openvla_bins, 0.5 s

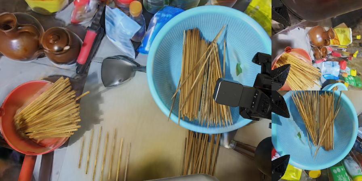R 270 -26 925, -4 -26 96, 21 -95 -25, 92. L -405 59 895, 38 -54 75, 88 45 -12, 92. Camera 1093, 0 -24 -97

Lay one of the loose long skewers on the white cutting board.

103 114 136 107 149 61 255 128 128 128 128 128 128 255
